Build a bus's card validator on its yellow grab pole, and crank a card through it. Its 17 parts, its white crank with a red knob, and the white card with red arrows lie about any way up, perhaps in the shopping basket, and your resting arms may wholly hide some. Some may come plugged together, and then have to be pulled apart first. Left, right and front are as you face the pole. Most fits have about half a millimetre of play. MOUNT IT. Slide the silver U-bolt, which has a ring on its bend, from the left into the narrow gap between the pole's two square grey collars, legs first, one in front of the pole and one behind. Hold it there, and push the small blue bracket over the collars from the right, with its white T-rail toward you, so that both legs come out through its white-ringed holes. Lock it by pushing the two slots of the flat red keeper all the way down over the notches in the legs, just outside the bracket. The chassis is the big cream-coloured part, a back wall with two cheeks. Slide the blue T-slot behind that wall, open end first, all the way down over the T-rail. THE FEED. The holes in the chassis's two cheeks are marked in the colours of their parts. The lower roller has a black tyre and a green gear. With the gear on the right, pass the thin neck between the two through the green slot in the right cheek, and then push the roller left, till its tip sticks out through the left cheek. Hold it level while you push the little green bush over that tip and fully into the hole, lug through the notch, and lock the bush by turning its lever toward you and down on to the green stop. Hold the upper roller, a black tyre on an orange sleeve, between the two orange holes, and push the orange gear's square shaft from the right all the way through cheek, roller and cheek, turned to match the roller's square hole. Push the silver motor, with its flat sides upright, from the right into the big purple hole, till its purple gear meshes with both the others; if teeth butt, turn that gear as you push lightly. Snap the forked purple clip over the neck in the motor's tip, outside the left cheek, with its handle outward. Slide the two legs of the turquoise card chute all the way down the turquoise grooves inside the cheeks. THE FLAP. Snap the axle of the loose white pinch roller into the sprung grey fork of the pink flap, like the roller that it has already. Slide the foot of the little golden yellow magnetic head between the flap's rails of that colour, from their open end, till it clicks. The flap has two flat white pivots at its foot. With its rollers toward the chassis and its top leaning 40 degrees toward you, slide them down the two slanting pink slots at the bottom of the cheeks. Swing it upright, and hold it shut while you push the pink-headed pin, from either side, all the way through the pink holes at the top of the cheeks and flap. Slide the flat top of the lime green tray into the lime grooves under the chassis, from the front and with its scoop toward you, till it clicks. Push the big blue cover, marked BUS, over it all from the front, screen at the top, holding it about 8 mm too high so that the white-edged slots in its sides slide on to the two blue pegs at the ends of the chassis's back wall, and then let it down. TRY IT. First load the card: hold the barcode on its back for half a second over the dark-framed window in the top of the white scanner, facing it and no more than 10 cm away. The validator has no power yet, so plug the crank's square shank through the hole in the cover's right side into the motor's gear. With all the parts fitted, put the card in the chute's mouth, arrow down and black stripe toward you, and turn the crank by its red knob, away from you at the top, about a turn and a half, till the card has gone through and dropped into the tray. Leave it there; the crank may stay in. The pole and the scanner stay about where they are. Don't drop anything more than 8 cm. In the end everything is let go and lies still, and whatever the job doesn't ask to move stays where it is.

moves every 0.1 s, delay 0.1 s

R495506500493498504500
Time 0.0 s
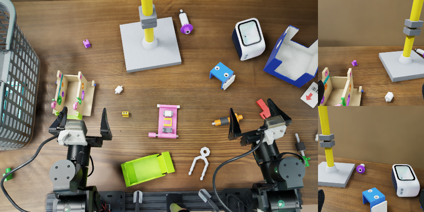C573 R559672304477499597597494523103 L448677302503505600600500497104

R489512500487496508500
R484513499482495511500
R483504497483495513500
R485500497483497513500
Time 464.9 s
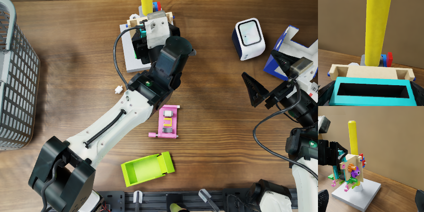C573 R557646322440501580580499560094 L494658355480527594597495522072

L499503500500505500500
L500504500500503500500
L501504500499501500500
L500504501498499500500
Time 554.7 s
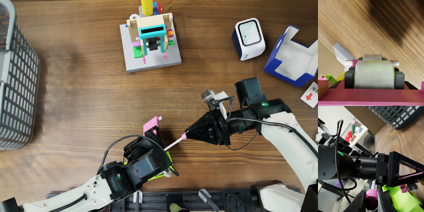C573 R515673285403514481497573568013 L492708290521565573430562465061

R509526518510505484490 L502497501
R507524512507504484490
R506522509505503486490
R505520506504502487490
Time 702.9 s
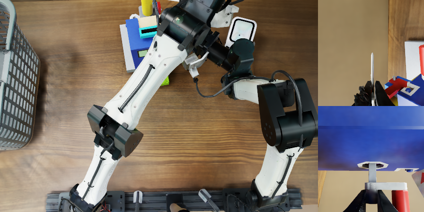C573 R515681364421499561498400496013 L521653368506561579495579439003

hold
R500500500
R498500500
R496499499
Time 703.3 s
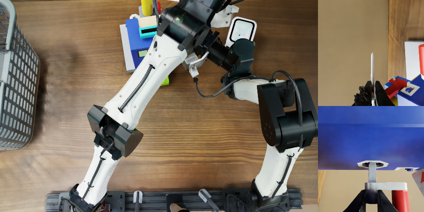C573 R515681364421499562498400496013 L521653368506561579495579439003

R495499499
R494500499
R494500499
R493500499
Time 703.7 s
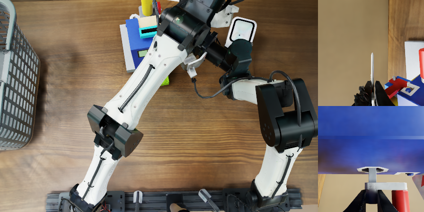C573 R513681364421499561498400496013 L521653368506561579495579439003

R493500499
R493500499
R493500500
R495500500
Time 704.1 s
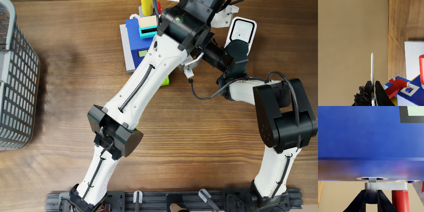C573 R511681363421499562498400496013 L521653368506561579495579439003

R496500500
R497500500
R497500500
R497500500
R497500500
R497500500
R497500500
R497500500
R497500500
R497500500
R497500500
R497500500
R500500500 L493493497497503494498
R502501500 L486487493493506488498
R502500500500500500514 L479482489490508483498
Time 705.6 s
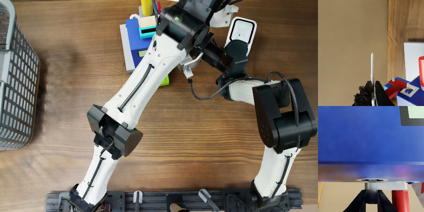C573 R511681363421499562498400496013 L520655369510563577496577437003

R502500500500500500507 L477473482489509480498
L481464477490510477498
R503501499 L485463474490510476498
R506502496 L487467474489510475498
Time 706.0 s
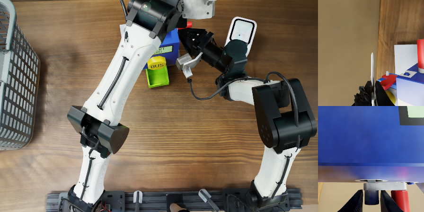C573 R511681364422498562498400495019 L510650367526569568507568427003

R510501492 L488470474489510475498
R518501486 L488469474490509475498
R526503481 L488467473490509475498
R529500485492503503500 L487468471489509475498
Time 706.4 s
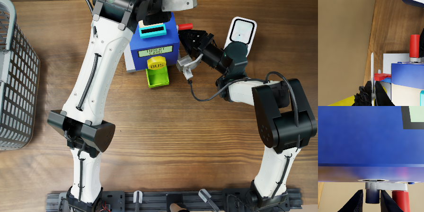C573 R512683361421499562498400496019 L503645364544569557518556419003

R532497492486507505500 L488469473489509475498
R531496497482509508500 L489467473490509474498
R532493499481511510500 L491462473492509473498
R533494502480513511500 L493465472492509474498
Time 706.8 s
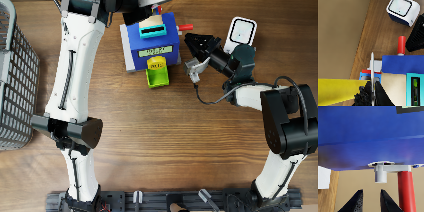C573 R518684360425506566502401513019 L496642361561564546526539412003

R534496503480514511500 L495466470491510474498
R533496503481515511500 L497471469490511475498
R533497503481516512500 L498475471489512475498
R533497503481517512540 L500479473490513475498
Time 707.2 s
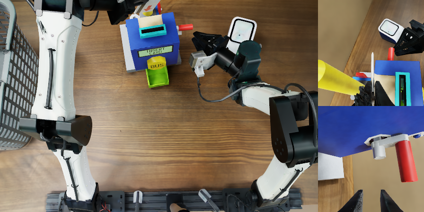C573 R525685362432516572513406533019 L491636357577552537529523407003

R534499504481517512540 L501483476490514475498
R534497505482518512540 L504491480489514475498
R533495506483518513540 L505496483489514475498
R532491508485519513534 L506505488492511482498
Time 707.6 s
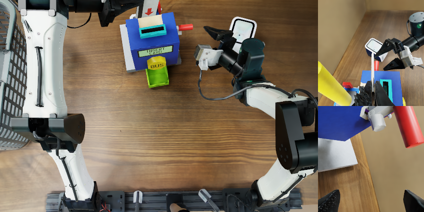C573 R531690363442529576527419551088 L489633353590536525524508403003

R532487510486519513514 L506507491495508488498
R532484512487520513500 L505508491497506493498
R532483512488520513500 L504507491499504495498
R532483512489521513500 L503503492501503496498
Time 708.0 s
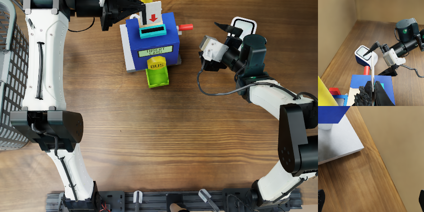C573 R537692366452539578544433560102 L490637353594529519520502402003

R532484511489521513500 L502497489501503497498
R532484511489522512500 L502487487502502497498
R532484511490522512500 L502485487503502497498
R532483511491523512500 L502485487503502497498
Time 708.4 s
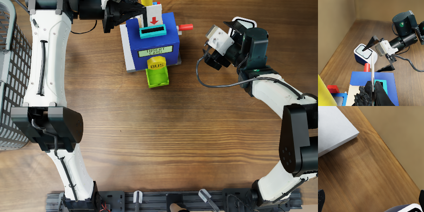C573 R543694369463550578560448561102 L490641354594529519519500402003

R532484510491523512500 L502485486503502498498
R532485509491524512500 L502485487502502498498
R532487509491524512500 L503489490501502498498
R532489508491525512500 L502496496
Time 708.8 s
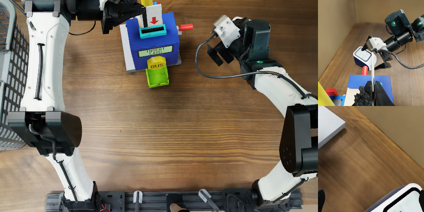C573 R548693371474558577576463554102 L490636351595527518518503402003

R532492508490525511500 L502503500
R531496507490526511500 L501506501
R530499506490526511500 L501506502
R530504504489526510500 L500504502
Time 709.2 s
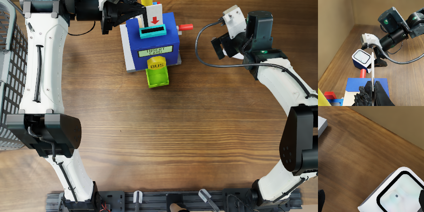C573 R554692373485566574588476540102 L490636350595526518518502402003

R530504504490526510500 L500503502
R529503504491527510500 L500503502
R527504504491527509500 L500503503
R526505503491527509500 L500503503
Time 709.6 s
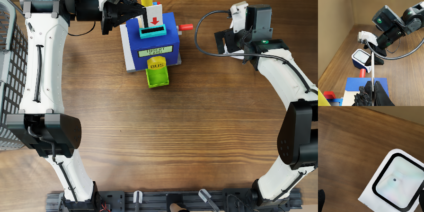C573 R559694374496575566597487522102 L490636350595526518518502402003

R524506503491527508500 L500503503
R522507502492527508500 L500503503
R520506503494525507500 L500503503
R519505503496522506500 L499503503
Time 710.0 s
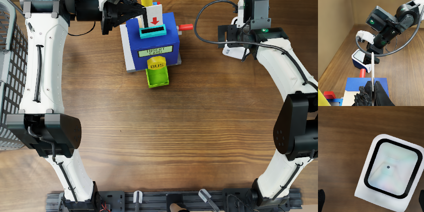C573 R563697374505582557600494500102 L490636350595526518518502402003

R517505502496519505500 L499503502
R516506502496518504500 L500502502
R515507502496518504500 L500501502
R513506501497516503500 L500501501
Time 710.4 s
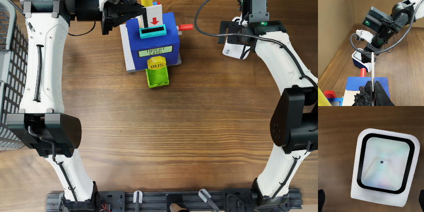C573 R566699374510586551599497485102 L490636351595527518518502402003

R511504501498512502500
R510501501500508501500
R508500501500505501500
R508500500500504500500
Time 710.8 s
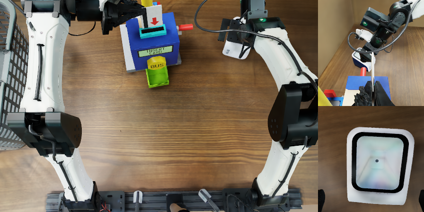C573 R567700375513587548597498477102 L490637351595527518518502402003

R507500500
R507500500
R506500500
R504500500
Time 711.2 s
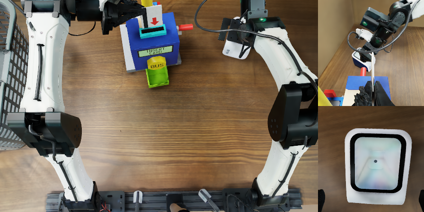C573 R567700375514587548597498475102 L490637351595527518518502402003

R503501500
R503501500
R503500500
R502500500
hold
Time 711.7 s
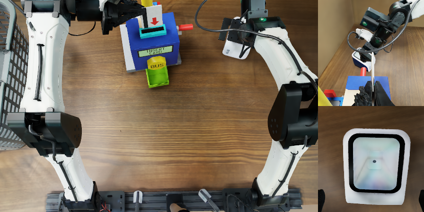C573 R568700375514587548597498475102 L490637351595527518518502402003

hold
hold
R503507502 L501501499
R506513504500501500500 L503504498500501501498
R507519506 L503508496
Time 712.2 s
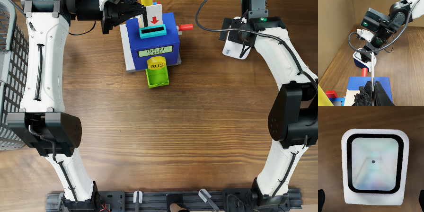C573 R569701375515586548597498474102 L490637352595527518518504402003

R506522505 L502510496
R504522505 L502512496
R502522506 L502510496
R501521506 L502508495
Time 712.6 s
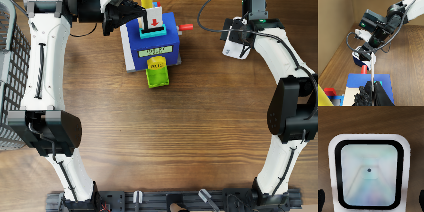C573 R571707378515586548596498472102 L490639352595527518518503402003

R501518506 L502511495
R500512507 L502513496
R500505507 L502513497496500501498
R499503507 L502514498496500502498
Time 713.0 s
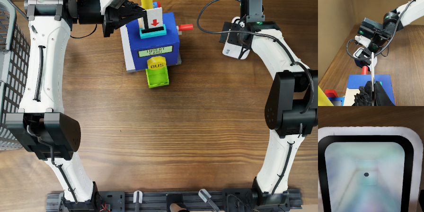C573 R572713379516587546596498472102 L490639351595526518517506402003

R499504506 L502516498496500502498
R500506506 L502518498495499502498
R500508506 L502520498495499502498
R500507506 L502521499494499502498
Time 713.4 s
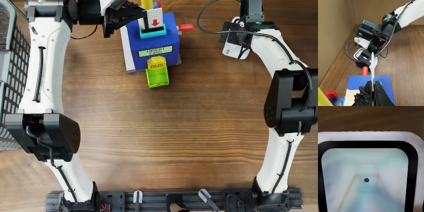C573 R572715380516587547596498472102 L491639351595525519517508402003

R499504505 L501521500493499502498
R498501504 L501521500492499502498
R498499503 L501521500492499503498
R497499503502498501500 L501521500492499503498
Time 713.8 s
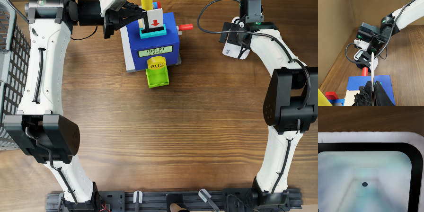C573 R572716381516587546596497472102 L491639350595524518517509402003

R497499503 L501520501492499503498
R498500501 L501520501493499503498
R498501499 L501519502493499503498
R498501499 L501519502493498503498
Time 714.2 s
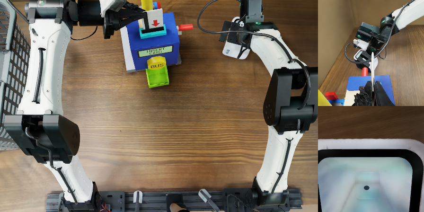C573 R572716382516586548596498472102 L491639350595524518516509402003

R498501498 L501519502493498503498
R499501498 L501519501492498503498
R499501498 L501519501491499502498
R500502498 L501519502492499502498
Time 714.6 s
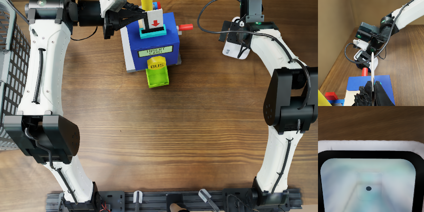C573 R572716382514586548596499473102 L491639350595524518516510402003

R500501498 L501519502492499503498
R500501498 L501519502492498503498
L501516504495499502498
L501499502
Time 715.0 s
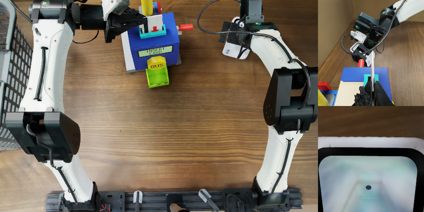C573 R572716382514587548596499473102 L491648350594530517518500402003

L500488500503501498498
L500486499504501497498
L500486499504501497498
L500486499504501498498
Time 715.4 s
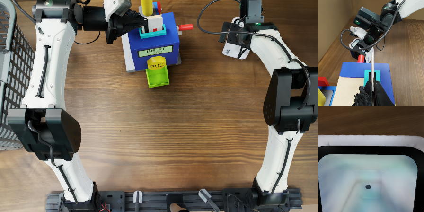C573 R572716382514587548596499473102 L491648351594530517518500402003

L500487498503501498498
L500489498503501498498
L500493498
L500494498
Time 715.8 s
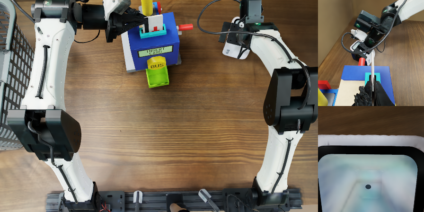C573 R572716382514587548596499473102 L491646351594529517518501402003

L501494498
R498499500 L501498498
R497499500 L500502498
R497499500500500500467 L500507498
R497498500500500500467 L500512498
R498498500500500499484 L499515498
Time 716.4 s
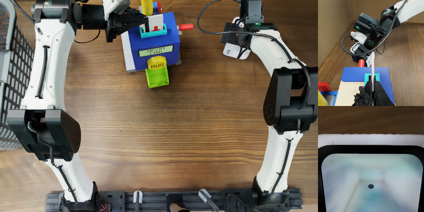C573 R572717382514587548596499473086 L491646351595527517517502402003

R499498500500500499484 L499518499
R499498500500500499484 L499519500
L500520500499499503498
L500521500498499503498
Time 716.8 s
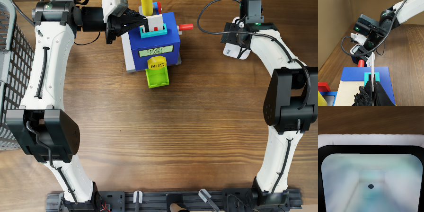C573 R572717382514587548596499473086 L491647351595525517517502401003

L500522500498498503498
L500522500498498503498
L500520500498498504498
L500520500497499504498
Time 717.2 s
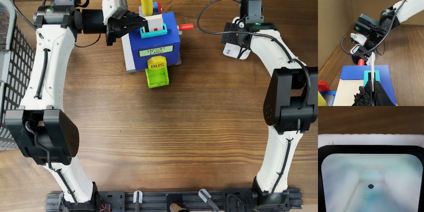C573 R572717382514587548596499473086 L491648350596524517517503402003

L500520501497499504498
L500520501497499504498
R500498501 L500520501497499504498
R500498502 L500520501497499504498
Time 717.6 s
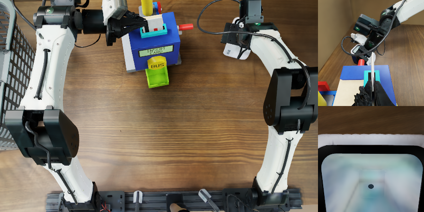C573 R572717381515587547596498473086 L491648350596524517517504402003

R500498502 L500519501497499504498
R499498502 L501519501497498504498
R499498502 L501513501498499503498
R499498502 L500504502
